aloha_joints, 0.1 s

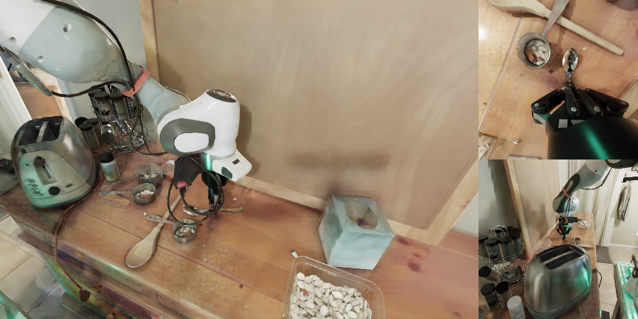R joints -14 22 -20 -118 12 134 15, 489 -307 14, -3 6 -100, 82 57 1, 6. Camera 78 -565 528, 75 34 -57, 44 -89 6
[-0.239, 0.386, -0.346, -2.057, 0.203, 2.345, 0.262, 0.06]

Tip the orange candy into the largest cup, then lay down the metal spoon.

[-0.234, 0.384, -0.351, -2.054, 0.184, 2.334, 0.282, 0.00]
